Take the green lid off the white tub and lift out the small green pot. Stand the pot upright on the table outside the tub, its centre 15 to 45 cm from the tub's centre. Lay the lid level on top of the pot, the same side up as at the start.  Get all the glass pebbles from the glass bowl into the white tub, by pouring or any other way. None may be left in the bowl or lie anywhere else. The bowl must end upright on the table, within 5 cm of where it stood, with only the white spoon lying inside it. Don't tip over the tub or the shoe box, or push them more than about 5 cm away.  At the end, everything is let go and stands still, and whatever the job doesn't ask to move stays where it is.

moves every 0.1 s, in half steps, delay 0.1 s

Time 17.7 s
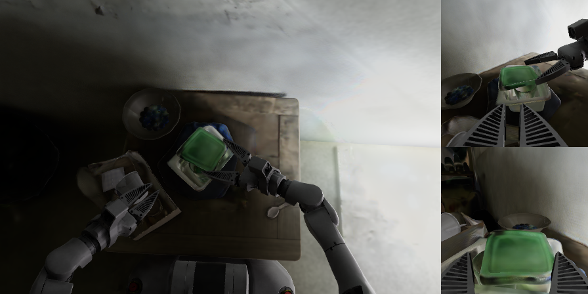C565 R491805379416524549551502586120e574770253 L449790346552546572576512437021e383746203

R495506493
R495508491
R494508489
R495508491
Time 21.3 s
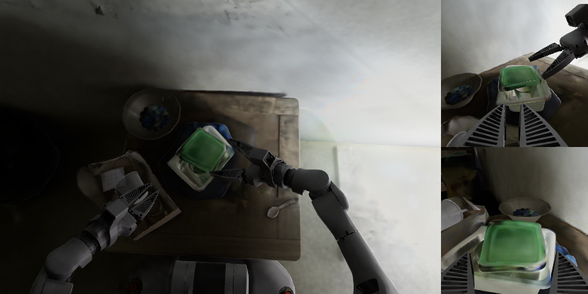C565 R497804378420542543548503588120e583764258 L449790346552546572576512437021e383746203

hold
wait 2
R495506493498506501500
R493512486496512501500
R492522484496512501500
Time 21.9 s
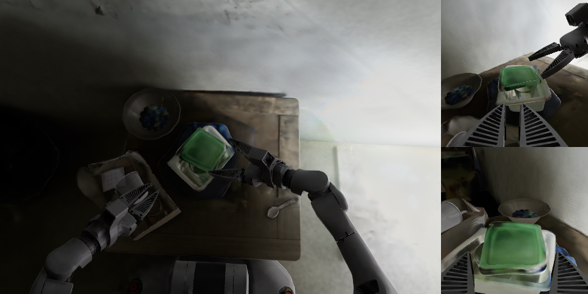C565 R497803378421542545550503586120e583764257 L449790346552546572576512437021e383746203

R489526489498508501500
R489520493
R488514496
R485510495
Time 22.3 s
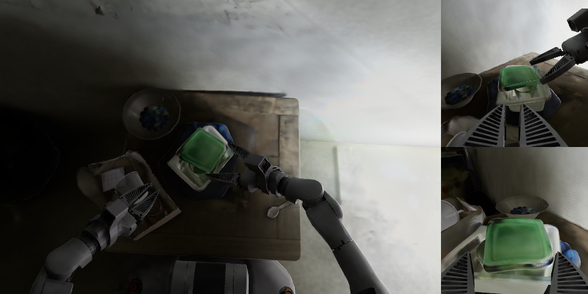C565 R495806376423542548554504584120e582766253 L449790346552546572576512437021e383746203

R485508495
R487506494
R489508493
R491510493
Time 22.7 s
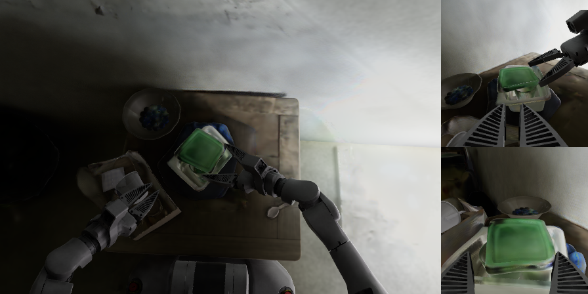C565 R492806376423541548554504584120e581766252 L449790346552546572576512437021e383746203

R491510493
R491508493
R496508495
R499508496
